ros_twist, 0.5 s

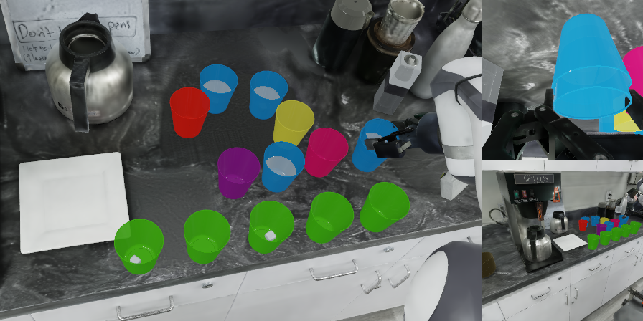R 641 -363 96, 55 27 -79, -43 90 0, 74. Camera 178 164 854, 49 -26 -83, -24 -96 15

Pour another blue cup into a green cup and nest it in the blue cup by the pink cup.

twist: {linear: {x: 0.000, y: 0.000, z: -0.001}, angular: {x: 0.01, y: -0.01, z: 0.00}}
gripper: {position: 0.035}
